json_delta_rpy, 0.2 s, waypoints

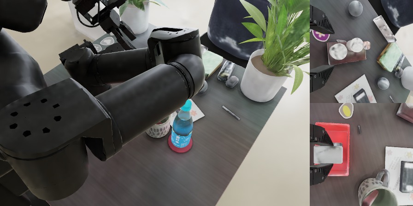R 254 60 98, 16 -3 -99, -23 -97 0, 40. L 522 210 132, 43 -38 -82, -67 -74 -1, 72. Camera -5 -427 790, 44 42 -79, 70 -72 0

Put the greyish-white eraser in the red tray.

{"right": {"position": {"x": 3.1, "y": 7.0, "z": -1.0}, "rotation": {"roll": -0.2, "pitch": -0.6, "yaw": -0.6}, "grip": 0.00}, "left": {"position": {"x": -0.1, "y": 0.0, "z": -0.2}, "grip": 0.66}}
